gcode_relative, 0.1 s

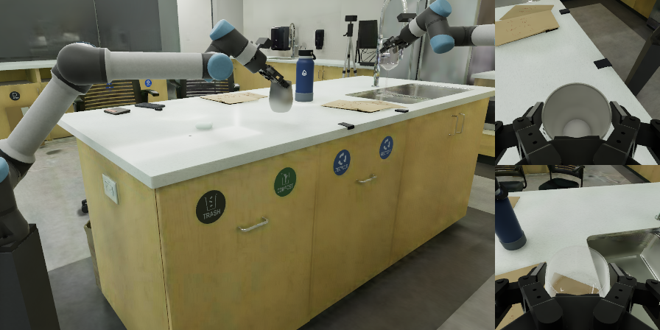R 768 -522 241, 72 38 -57, 47 -88 0, 72. L 376 -9 149, 22 -73 -64, -96 -29 0, 76. Camera -981 119 325, 94 0 -33, -1 -100 -1

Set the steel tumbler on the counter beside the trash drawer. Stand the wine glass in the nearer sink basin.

T1 G91 G1 X18.0 Y-20.9 Z-0.7 A0.0 B0.0 C-1.4 S31.9
T2 G91 G1 X-2.8 Y-2.5 Z-8.7 A0.0 B0.0 C-0.3 S35.6
